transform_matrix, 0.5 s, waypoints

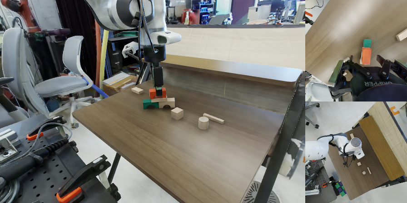R 663 38 71, -2 -2 -100, 59 81 -3, 89. Camera 282 -396 323, 56 69 -45, 75 -66 -8
matrix: -0.807 0.590 -0.017 0.663 0.590 0.807 -0.019 0.038 0.002 -0.025 -1.000 0.071; gripper: 0.089

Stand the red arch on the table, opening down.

matrix: -0.800 0.600 0.000 0.667 0.600 0.800 -0.002 0.041 -0.001 -0.002 -1.000 0.069; gripper: 0.024
